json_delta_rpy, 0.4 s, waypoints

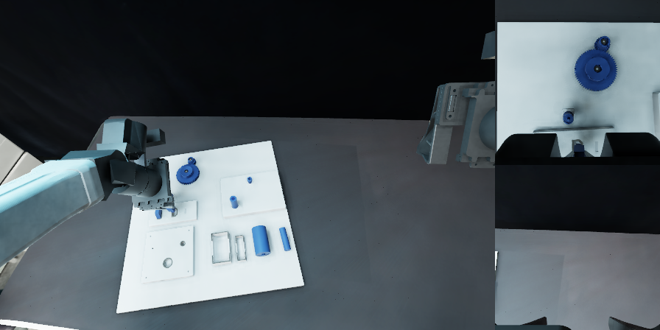R 342 -253 233, 74 -1 -67, -1 -100 0, 73. L 318 256 51, 40 1 -92, 17 -98 6, 10. Camera 90 9 561, 56 12 -82, 7 -99 -9

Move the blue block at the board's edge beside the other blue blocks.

{"right": {"position": {"x": 0.0, "y": 0.1, "z": -0.2}, "rotation": {"roll": 0.0, "pitch": 0.1, "yaw": 0.0}}, "left": {"position": {"x": -5.5, "y": -0.5, "z": -19.9}, "rotation": {"roll": -0.1, "pitch": 3.7, "yaw": -0.2}, "grip": 0.00}}
